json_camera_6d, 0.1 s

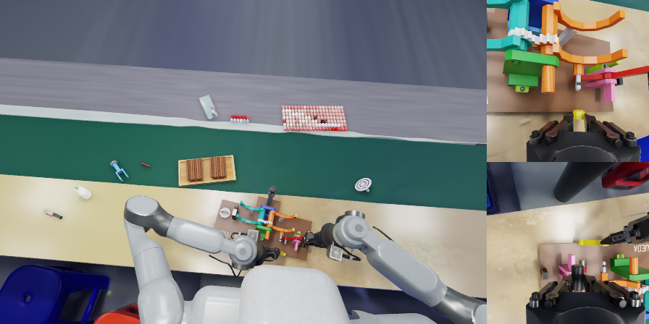R 240 316 1068, -26 37 89, -93 -33 -14, 19. L 141 369 1122, 50 25 83, 86 -1 -51, 18. Camera 1256, 1 -45 -90
{"right": {"position": [0.240, 0.316, 1.068], "rotation": [-0.246, 0.867, -0.434, -0.933, -0.333, -0.136], "gripper": 0.019}, "left": {"position": [0.141, 0.369, 1.122], "rotation": [0.120, -0.968, 0.219, 0.860, -0.009, -0.511], "gripper": 0.018}}

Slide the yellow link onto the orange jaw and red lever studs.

{"right": {"position": [0.238, 0.315, 1.069], "rotation": [-0.244, 0.868, -0.433, -0.933, -0.331, -0.139], "gripper": 0.000}, "left": {"position": [0.141, 0.369, 1.122], "rotation": [0.120, -0.968, 0.220, 0.860, -0.009, -0.511], "gripper": 0.000}}
